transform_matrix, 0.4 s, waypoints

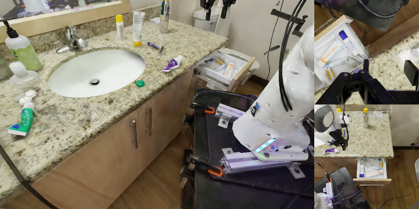R 323 180 197, -5 -13 -99, -39 92 -10, 55. Camera -341 296 368, 69 8 -72, 17 -98 5
matrix: -0.919 -0.390 -0.052 0.323 -0.381 0.915 -0.128 0.180 0.098 -0.098 -0.990 0.197; gripper: 0.055

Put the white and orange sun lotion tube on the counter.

matrix: -0.977 0.203 -0.061 0.430 0.211 0.960 -0.183 0.074 0.021 -0.192 -0.981 0.122; gripper: 0.056
